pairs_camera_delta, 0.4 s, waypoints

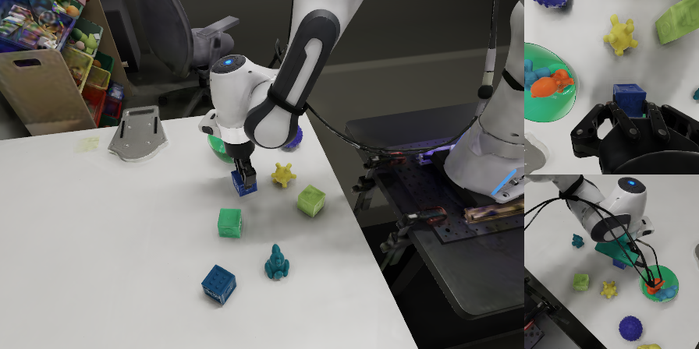R -48 13 865, 5 66 75, 39 68 -63, 48. Camera 726, 0 -67 -74

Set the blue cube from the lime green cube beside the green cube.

position x=-19 y=+20 z=+27 rotation rx=-0.5 ry=+0.0 rz=-2.1 grip=-39
